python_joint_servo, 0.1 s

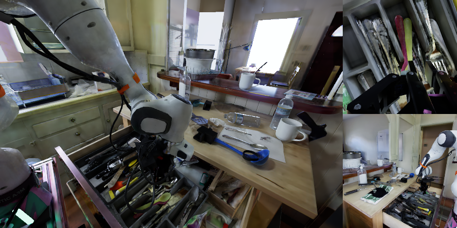R joints -23 15 -6 -135 -2 136 -11, 378 -229 -61, -24 8 -97, 31 95 1, 21. Camera 177 -527 415, 60 66 -45, 75 -66 3
arm.servo_j([-0.410, 0.264, -0.112, -2.362, -0.028, 2.382, -0.189])
arm.gripper.move(0.021)

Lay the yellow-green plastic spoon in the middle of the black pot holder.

arm.servo_j([-0.412, 0.331, -0.107, -2.323, -0.036, 2.429, -0.213])
arm.gripper.move(0.020)
